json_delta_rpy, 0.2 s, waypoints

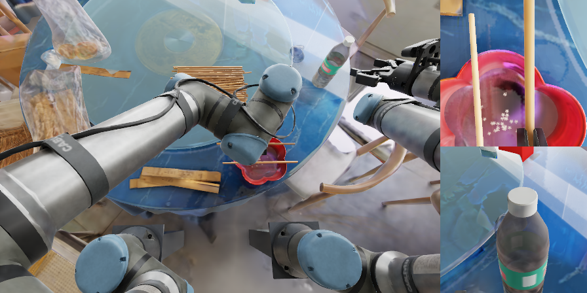R 533 -464 199, 75 31 -58, 38 -93 -1, 87. L 317 -127 108, 0 0 -100, 100 -2 0, 7. Camera 77 0 753, 34 -2 -94, -2 -100 1

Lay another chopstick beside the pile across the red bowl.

{"right": {"position": {"x": -0.1, "y": 0.1, "z": -0.1}, "grip": 1.00}, "left": {"position": {"x": -11.5, "y": -24.7, "z": -34.6}, "rotation": {"roll": -0.1, "pitch": 0.0, "yaw": -1.4}, "grip": 0.00}}
